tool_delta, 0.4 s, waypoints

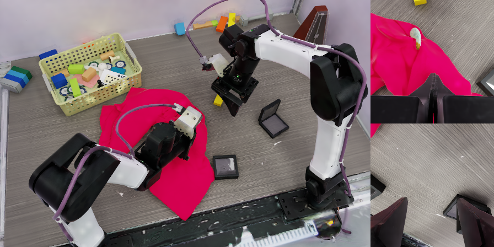R 158 850 604, -22 98 -3, 55 15 82, 62. L 23 869 506, 57 36 74, 79 1 -62, 0. Camera 943, 0 84 53, 100 0 0

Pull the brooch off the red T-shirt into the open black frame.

R547461519509530467499 L467499500500488498500
